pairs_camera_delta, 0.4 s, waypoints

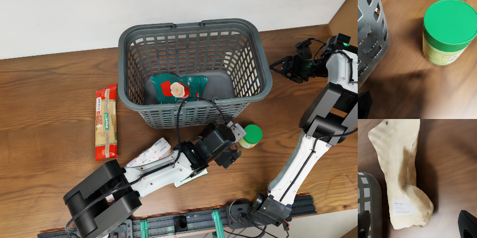R 378 -183 867, -55 -10 83, 81 19 56, 80. L 163 77 772, 57 -13 81, 60 74 -30, 103. Camera 830, 0 -40 -92

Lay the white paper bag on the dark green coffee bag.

R: position x=-18 y=-1 z=+13 rotation rx=+0.9 ry=-4.6 rz=+0.3 grip=+1 | L: position x=+28 y=-1 z=-11 rotation rx=+0.6 ry=+4.3 rz=+2.8 grip=-1
